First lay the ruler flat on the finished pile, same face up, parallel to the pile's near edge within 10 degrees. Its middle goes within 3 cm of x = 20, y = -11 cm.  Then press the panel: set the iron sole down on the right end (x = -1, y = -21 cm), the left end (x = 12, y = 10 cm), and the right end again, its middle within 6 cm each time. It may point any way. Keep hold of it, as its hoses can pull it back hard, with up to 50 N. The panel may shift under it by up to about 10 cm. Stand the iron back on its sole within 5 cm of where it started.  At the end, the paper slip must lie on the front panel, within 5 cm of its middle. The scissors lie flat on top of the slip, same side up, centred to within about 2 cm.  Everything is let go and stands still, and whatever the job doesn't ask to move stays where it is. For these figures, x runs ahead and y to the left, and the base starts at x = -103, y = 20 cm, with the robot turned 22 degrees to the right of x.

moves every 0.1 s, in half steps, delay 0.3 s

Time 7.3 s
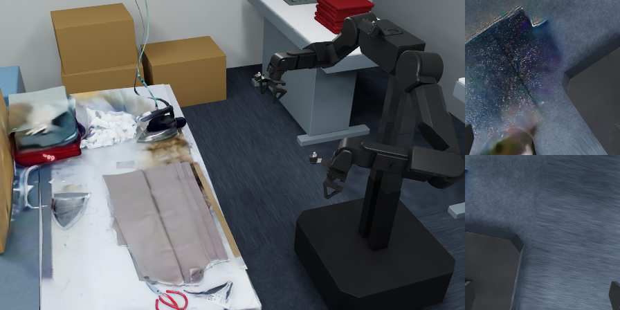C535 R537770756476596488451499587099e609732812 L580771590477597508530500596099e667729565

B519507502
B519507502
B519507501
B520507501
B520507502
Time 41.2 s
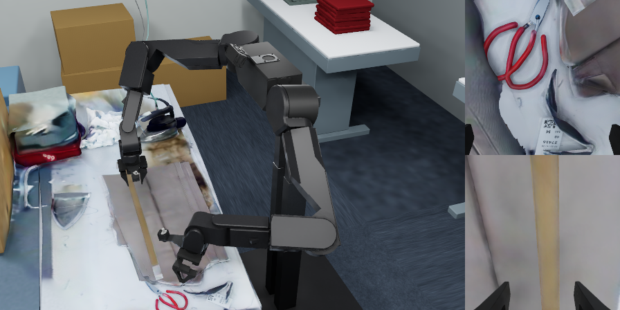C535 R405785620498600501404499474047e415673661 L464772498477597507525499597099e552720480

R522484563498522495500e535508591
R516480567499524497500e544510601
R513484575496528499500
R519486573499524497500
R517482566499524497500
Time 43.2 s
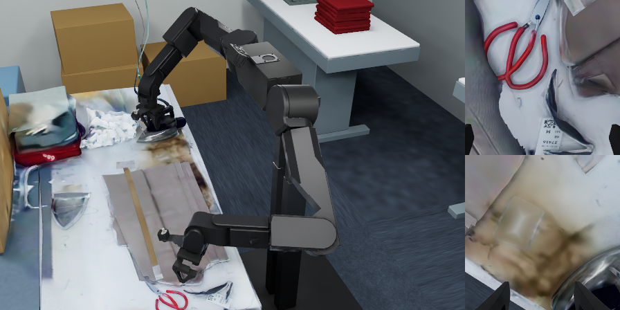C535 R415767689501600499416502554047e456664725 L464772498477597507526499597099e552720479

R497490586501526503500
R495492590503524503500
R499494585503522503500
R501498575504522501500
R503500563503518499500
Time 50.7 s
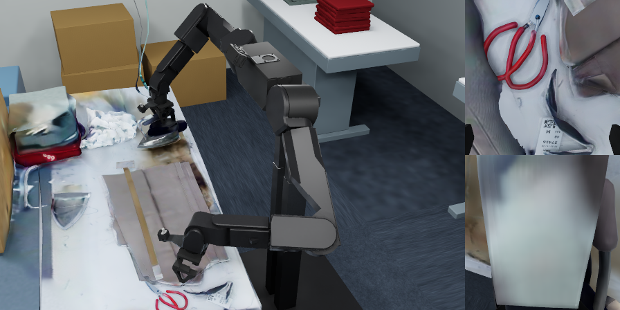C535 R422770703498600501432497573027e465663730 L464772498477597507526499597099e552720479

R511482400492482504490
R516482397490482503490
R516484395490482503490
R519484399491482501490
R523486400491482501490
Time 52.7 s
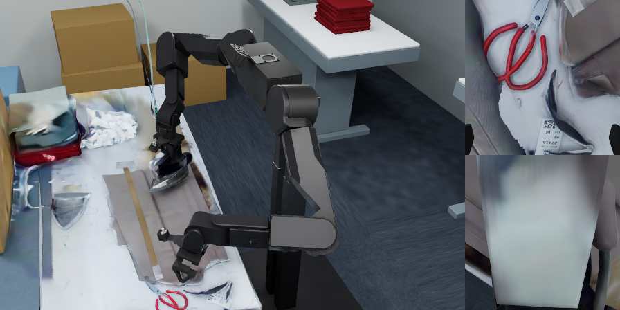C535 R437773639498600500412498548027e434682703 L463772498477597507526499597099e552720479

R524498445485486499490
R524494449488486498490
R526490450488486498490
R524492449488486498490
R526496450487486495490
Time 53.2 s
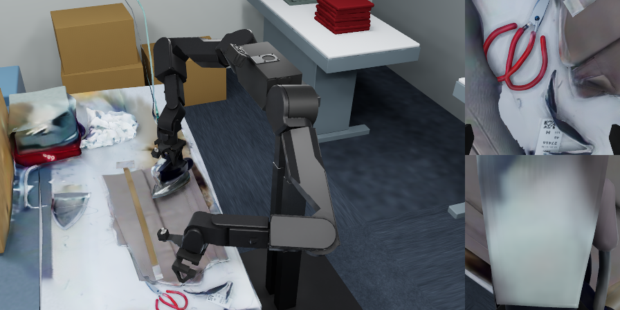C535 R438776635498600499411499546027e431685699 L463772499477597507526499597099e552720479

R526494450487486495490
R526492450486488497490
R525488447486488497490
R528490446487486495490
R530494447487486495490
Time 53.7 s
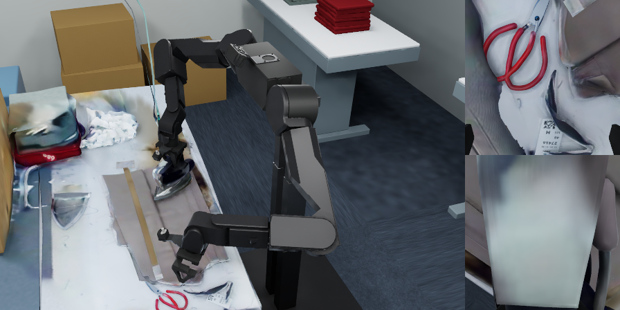C535 R439779637499600500411499546027e431687698 L463772499477597507526499597099e552720479

R529494449489486496490
R529492449489486496490
R529492449487486495490
R529492449487486495490
R528490451489488496490
R528490451489488496490
R529490449487486495490
R529490449487486495490
R528490451489488496490
R521448440485486499490
R513408428482484502490
R521408399478482503490
R525422371473484503490
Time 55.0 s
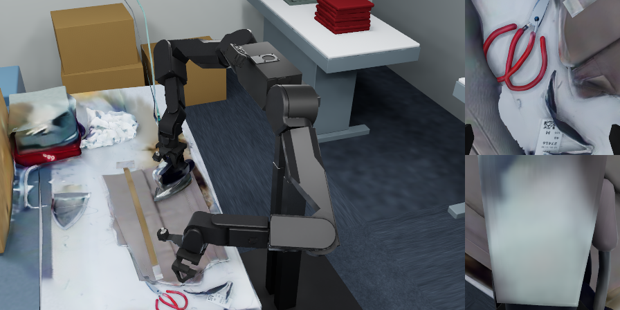C535 R439780637499600501412499547027e430687697 L463772499477597507526499597099e552720479

R540446363477480498490
R557454363479478495490
R556454367478480496490
R552456366477480498490
R556458367478480496490
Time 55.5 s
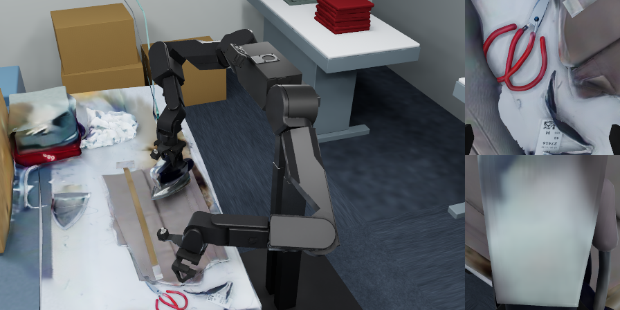C535 R440771625498600500412498547027e427687690 L463772499477597507526499597099e551720479

R559458364479480495490
R556458365479480495490
R551458363477482498490
R545458365477484498490
R546458370477482498490
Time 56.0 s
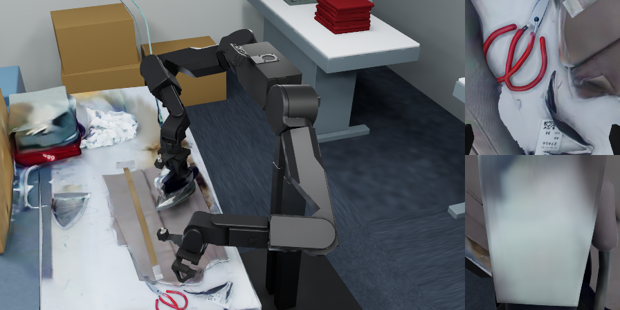C535 R446769608500600499411501546027e421693673 L463772499477597507526499597099e551720480

R548456369477484498490
R550454365477484498490
R545456378477484498490
R542456386477484500490
R540456391477486498490
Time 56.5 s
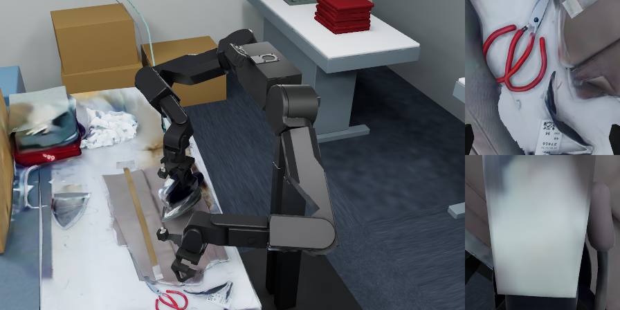C535 R450767593502600498411502545027e419697657 L463772499477597507526499596099e551720480

R544456386477484498490
R549452379475484500490e505492406
R550450382475484500490e506490409
R545446384476482502490
R539448389476484502490
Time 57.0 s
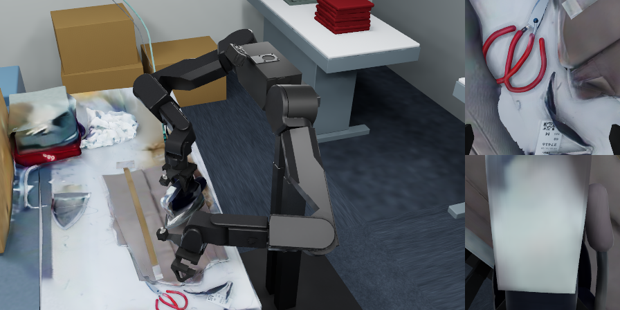C535 R453767582503600498411503546027e419699646 L463772499477597507526499596099e551720480

R539448389475484500490
R543448390475484500490
R546448387475484500490
R548452387475484500490
R549456390473484499490
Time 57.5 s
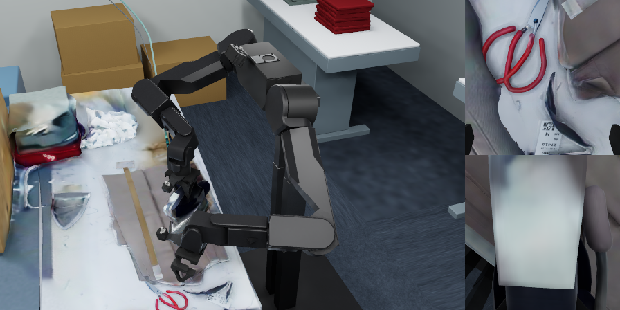C535 R456766574503600498411504545027e420699636 L463772499477597507526499596099e551720480

R550458393473486499490
R554462394473484497490e519498433
R557462391473484497490e520500431
R560460394473482497490
R558460401473482497490
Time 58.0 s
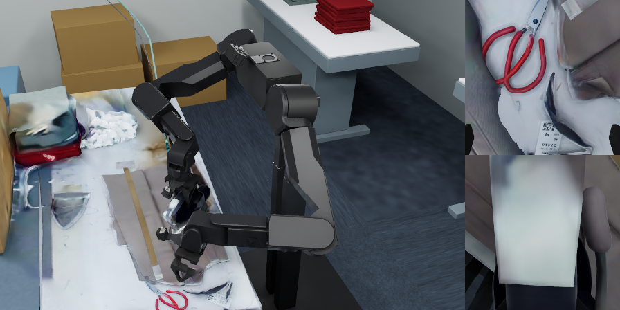C535 R456767567503600497411503545027e421699630 L462772499477597507527499596099e551720480

R556460407473482497490
R555460409473482497490
R557460410473482499490
R558462412473482499490 B501502507
R559464412473482497490 B501503510
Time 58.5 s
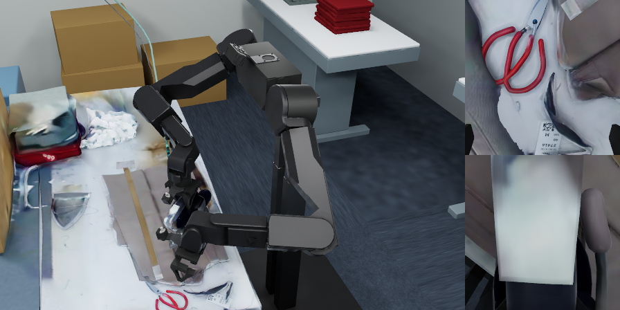C535 R457770564503600497411504546027e423700627 L462772500477597507527499596099e550720480

R561464411473482498490 B501503513
R561462411473480498490 B501503513
R561460411473480498490 B501503514
R561462410473480498490 B501504516
R560462412473480498490 B501506517
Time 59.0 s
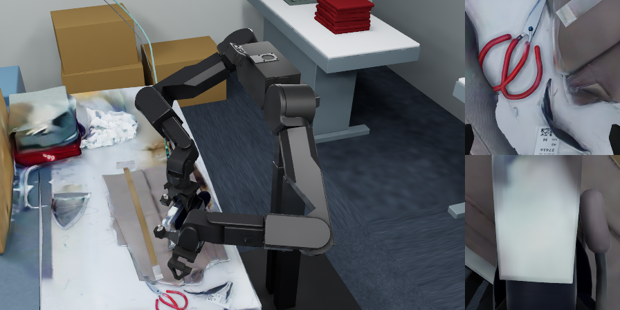C535 R456773565503600497412504548027e424702629 L460772501477597507528499596099e548720480

R562460413473480498490 B501506516
R564460414472480497490 B501505514
R563460413472480497490 B501505511
R564462418474480495490 B501505510
R562464422476482496490 B501505512
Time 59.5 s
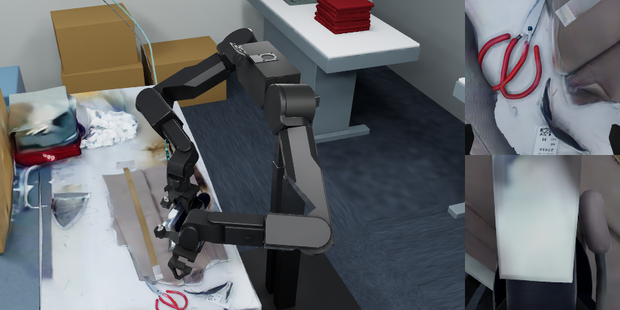C535 R456775565502600497412503547027e424703629 L461772501477597507528499596099e548720481

R558464424476482496490 B501506515
R557462426476482496490 B501506518
R557462428478484497490 B501506519
R556460430478484497490 B501506519
R555460431478482497490 B501505520
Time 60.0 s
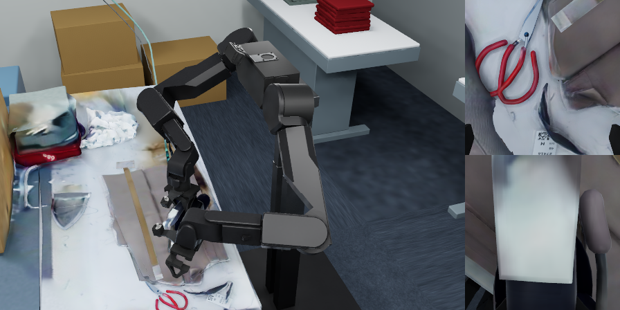C535 R456776566502600495412504547027e424704631 L459772503477597508529499596099e547720481

R555458433478482497490 B501505522
R554460433478482495490 B501505526
R553460434476484495490 B501505531
R553458434476484497490 B501505531
R553458432478484498490 B501505527
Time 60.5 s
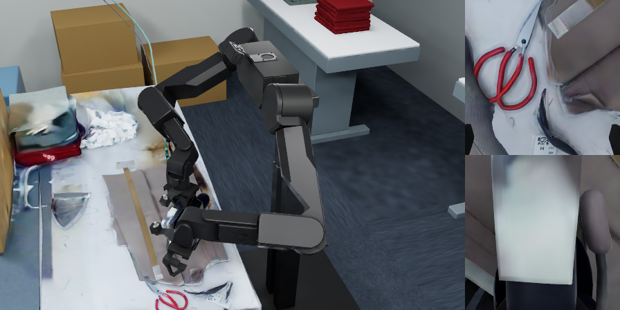C535 R455776567502600495413504549027e425704632 L457772504477597508531499595099e545720480

R546426452478482497490 B501505521
R540394475480482498490 B501505514
R532390494479482499490 B501505510
R519406487474482502490 B501505510
R522428480475482500490 B501505509
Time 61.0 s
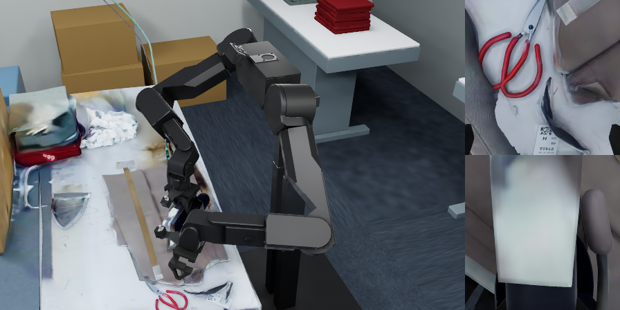C535 R456774569502600498412503547027e423703632 L461772501477597507527499596099e549720480

R525446489477482501490 B501504508
R518456496478482501490 B501504507
R511464504478484503490 B501504507
R513468487480486504490 B501504506
R515468488480484502490 B501504505
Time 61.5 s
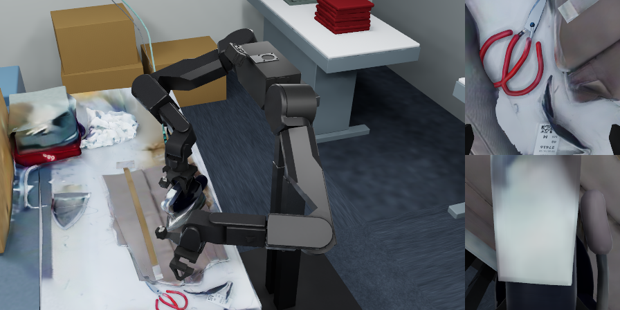C535 R453767582503600498412503546027e419697644 L462772500477597507527499596099e550720480

R517468493478480501490 B501504505
R509470511480484502490 B501504505
R509474499482486502490 B501504505
R511472493482484502490
R515470494480482502490
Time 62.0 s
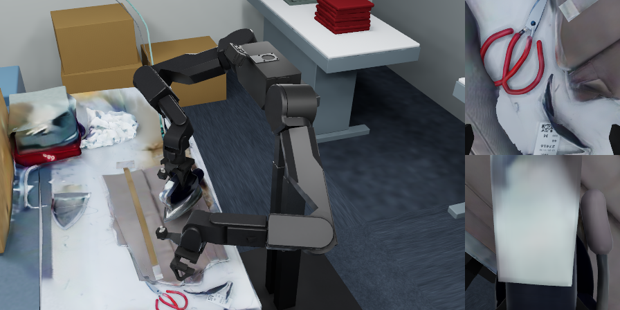C535 R449768595501600498411502546027e418695658 L462772500477597507527499596099e550720480

R508472513482484502490
R508476503485486501490
R506474500485486501490
R505468498480484502490
R496466518483488505490
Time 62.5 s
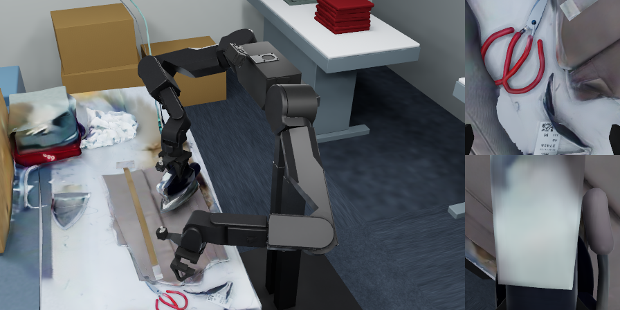C535 R446771610500600499411501546027e420692673 L462772500477597507527499596099e551720480

R499466504486488504490
R504470501485486501490
R506472500483484500490
R494474517486490504490
R497474501488490504490
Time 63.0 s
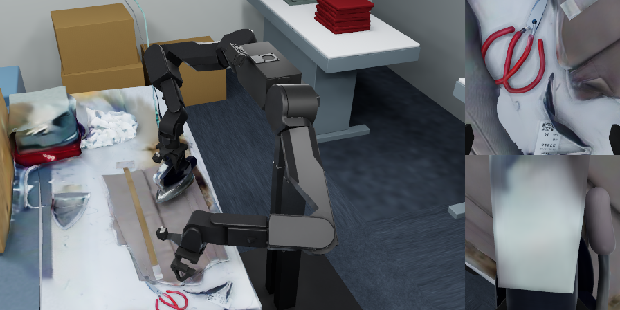C535 R442772623499600499411500546027e424687687 L462772500477597507526499596099e551720480

R504490470487488502490
R509502450485486501490
R512498449487488502490
R520496454490488499490e496522486
R527492452489486496490e498522489
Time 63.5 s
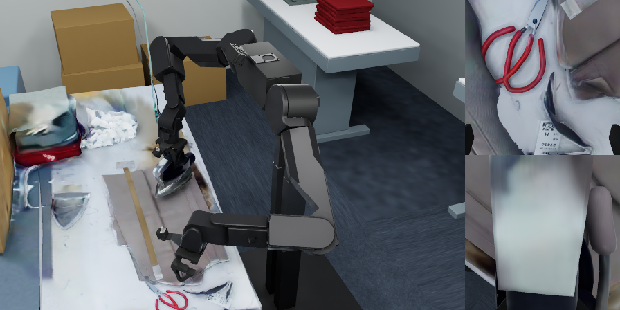C535 R439773632499600498411500545027e428684696 L463772499477597507526499596099e551720480

R524492449484488497490
R521490452486488497490
R515490452487490500490
R517492453488490498490
R517490453488488498490
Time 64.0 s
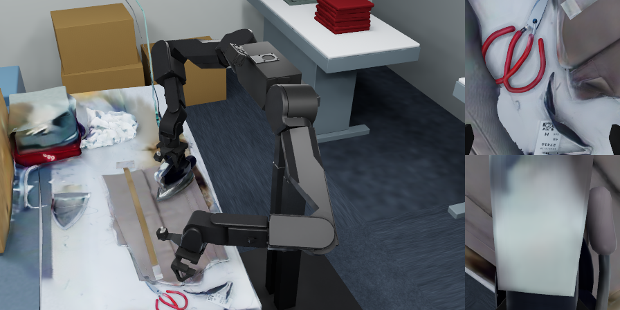C535 R441778633500600500411500545027e429687696 L463772499477597507526499596099e551720480

R521494452488488498490
R522496455488490498490
R524496455489488496490
R524496455489488496490
R525496454491488497490
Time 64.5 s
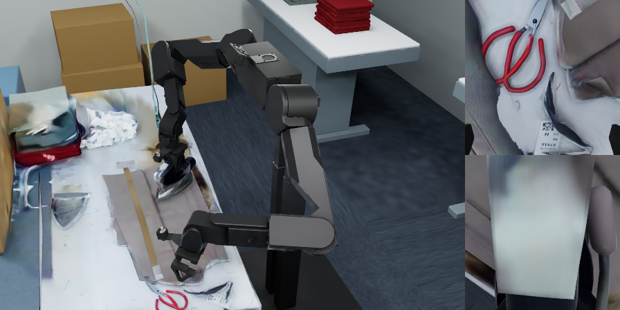C535 R440779634500600500411500546027e429688696 L463772499477597507526499596099e551720480

R525496454491488497490
R525494454489488496490e495518483
R525494454489488496490e495518483
R525494454489488496490
R500500500500500500490
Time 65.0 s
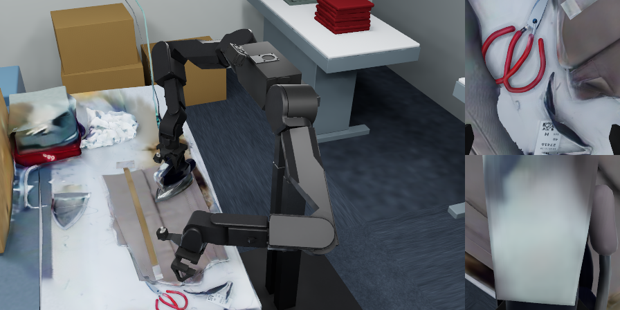C535 R440780634500600500411500546027e429688696 L463772499477597507526499596099e551720480

hold
R501498496
R505498487
R505496485496496501490
R507496487496496501490
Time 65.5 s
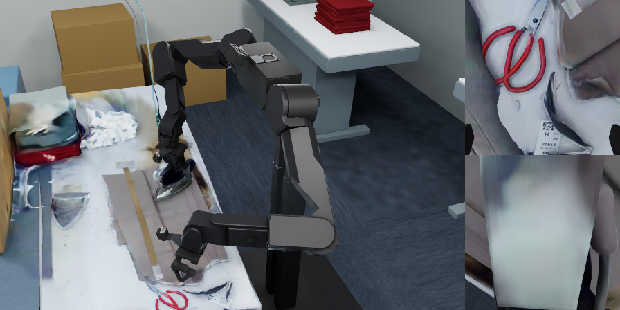C535 R439780636500600501412499547027e430688697 L463772499477597507526499596099e551720480

R507496487496496501490
R507494487494494498490
R509494486494494498490
R508492484494496500490
R509492480494494500490
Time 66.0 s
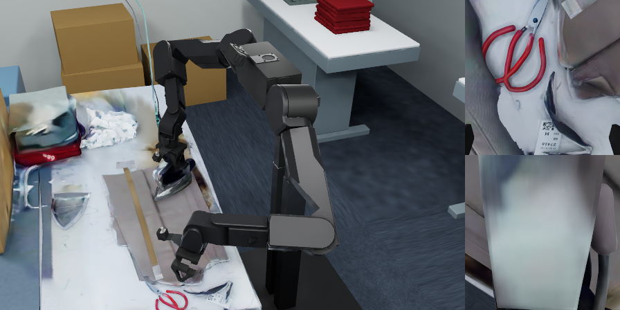C535 R439780637499600502412498548027e430688698 L463772499477597507526499597099e551720480

R511492481494494498490
R511490481494494498490
R511492481494494498490
R514492479494492498490
R514492477494492498490
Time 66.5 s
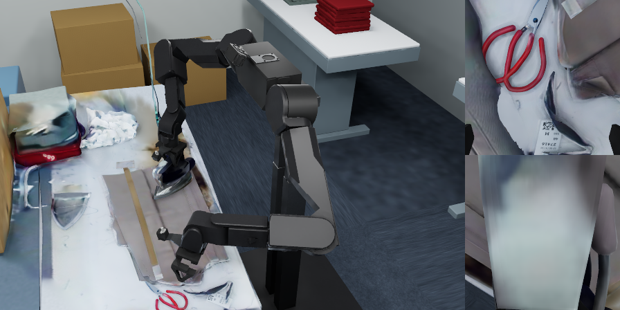C535 R439780639499600502413498549027e431687699 L463772499477597507526499597099e551720480

R513492475494492498490
R513492475492492497490
R513492475492492499490
R513492475494492500490
R514492473494492498490
R514492473492492497490
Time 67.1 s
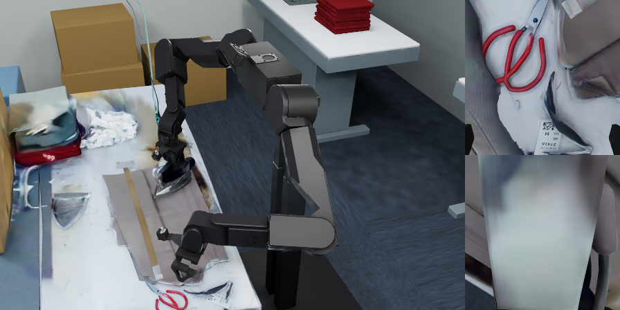C535 R439780640499600503413498549027e431687699 L463772499477597507526499597099e551720480

R514492473492492497490
R516470455487488500490
R519448435483484500490
R520432426478482501490
R522420414474478501490
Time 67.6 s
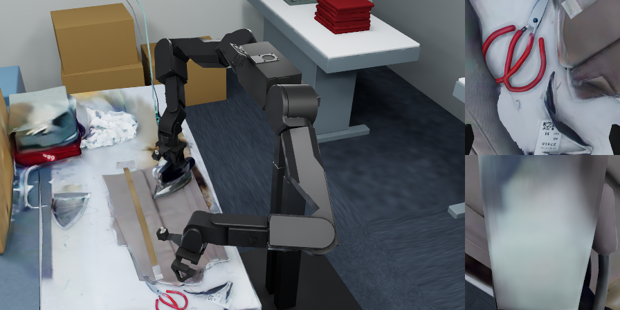C535 R438780640499600503413498549027e432687700 L463772499477597507526499597099e551720480

R512432449476484502490
R503450486480492502490
R494464523487502500490
R491470531489504500490
R484474526490502505490
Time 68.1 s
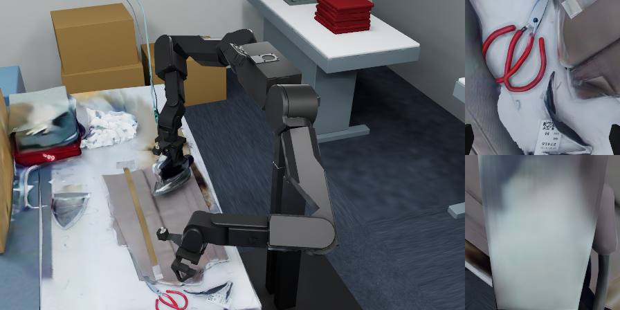C535 R438773637498600498411500545027e433683702 L463772499477597507526499597099e551720480

R480476527490502505490
R479476531492504504490
R477478536494506504490
R476478538492506504490
R475478540492506504490
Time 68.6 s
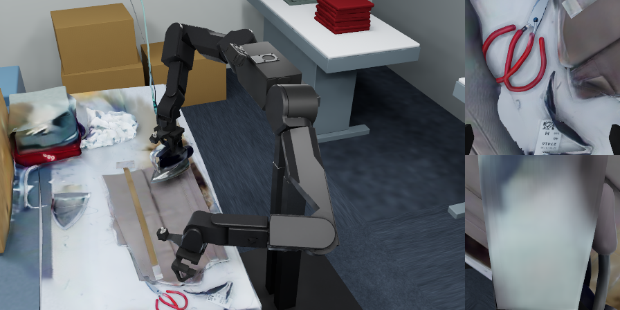C535 R436772653498600497414500552027e443676715 L463772499477597507526499597099e551720480

R474480544495508502490
R469482546496510505490
R466482547496510505490
R466480549496510505490
R463480551495512507490
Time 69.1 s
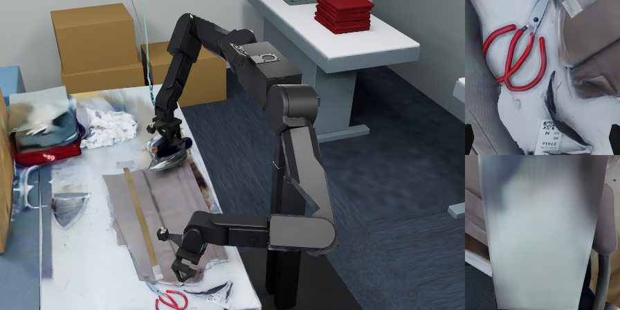C535 R432771669499600498419500558027e452670723 L463772499477597507526499597099e551720480

R459480556497512508490
R460480560497512508490
R457480561497514508490
R454480564499516508490
R451480567501516509490
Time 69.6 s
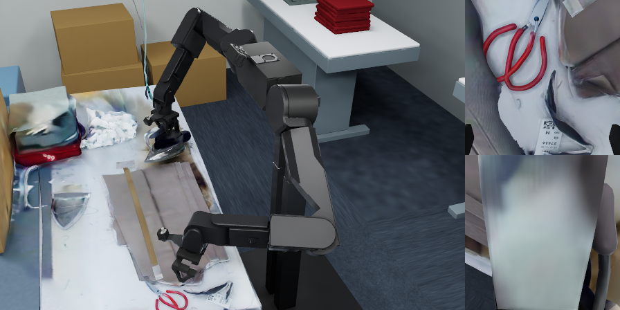C535 R428772684499600498423501563027e459666727 L463772499477597507526499597099e552720480

R448478569500516511490
R447478570499516510490
R449476573499516510490
R447476577500518511490
R446476579502518511490
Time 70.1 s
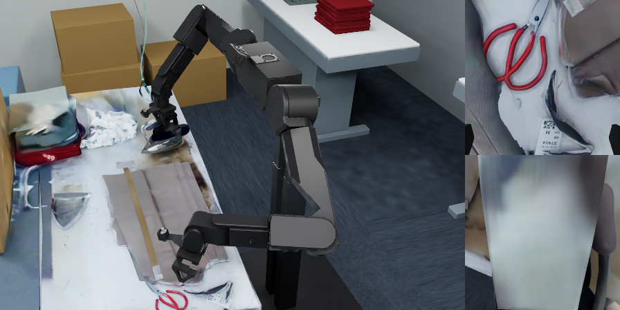C535 R424772699499600499428501570027e463664729 L463772499477597507526499597099e552720480

R445476582502518511490
R447474583502520511490
R448476586503520510490
R451484578503518510490
R452492568502516511490
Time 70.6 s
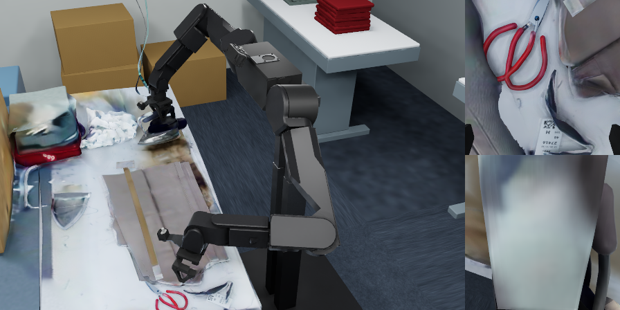C535 R419772714499600499434500575027e464663730 L463772499477597507526499597099e552720480

R466506541501510509490
R484516520503506503490
R496514511
R497506509499504502490
R492498512499506504490
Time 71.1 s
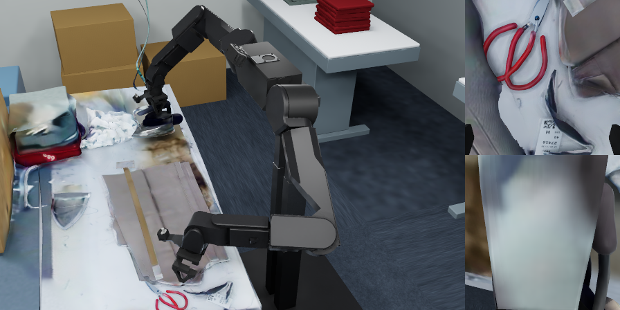C535 R414774727496600500441497580027e462664729 L463772499477597507526499597099e552720480

R490498516501506504490
R493500514501506503490
R495502513500506500490
R494502511499506502490
R493500513501506503490
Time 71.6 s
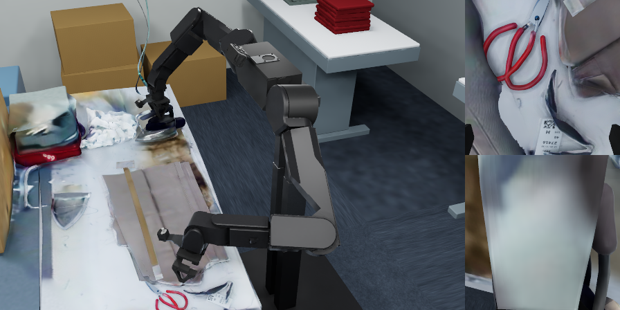C535 R416778726499600500440499580027e460666727 L463772499477597507526499597099e552720480

R492494512501506504490
R492496512501506504490
R495500513
R496500511
R500504513501504498490
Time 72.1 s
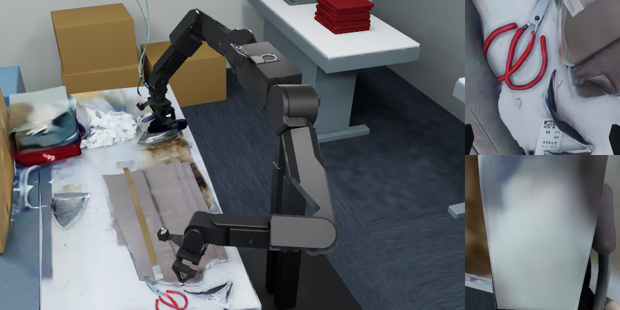C535 R418781726500600500441501581027e458667726 L463772499477597507526499597099e552720480

R502506511
R503506514
R503504514
R505502515
R505502515
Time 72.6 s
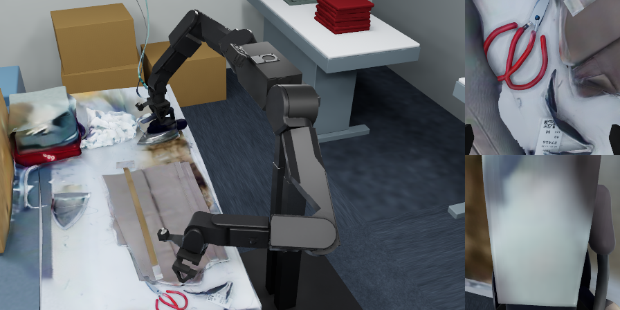C535 R417781726500600499442501581027e457668726 L463772498477597507526499597099e552720480

R505502515
R505502515
R505502515
R505502515
R505502515
R505502515503504499525
R505502515503504499525
R505502515503504499522
R502500507
hold
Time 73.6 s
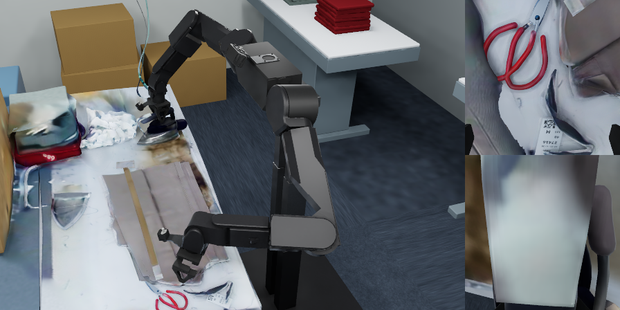C535 R417782726500600498442501582037e457668726 L463772498477597507526499597099e552720479

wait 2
R501472496
R501444490
R494422481
R487418472495498507500
R481440457495484507500
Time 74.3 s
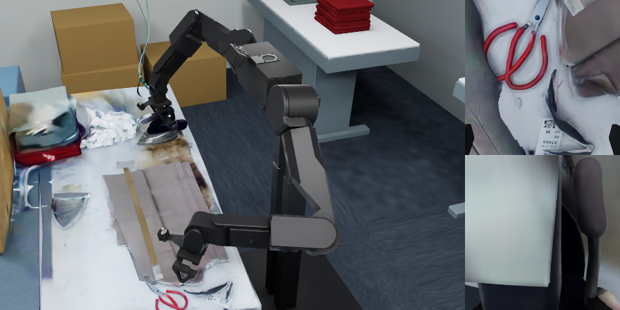C535 R419780729503600501444500583049e459667727 L463772498477597507526499597099e552720479

R477458451495476507500
R473478444495468502500
R468488442497460503500
R464494440497458503500
R457492436496458505500
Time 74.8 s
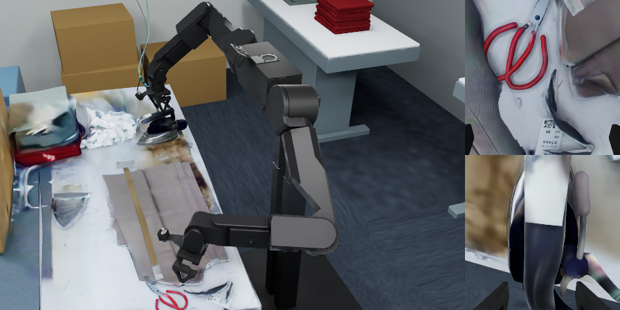C535 R418767725502600501437500578049e467661731 L463772498477597507526499597099e552720479

R459492443498460506500
R461492443496460505500
R463492444497460503500
R459492443499460504500
R458492447498462506500
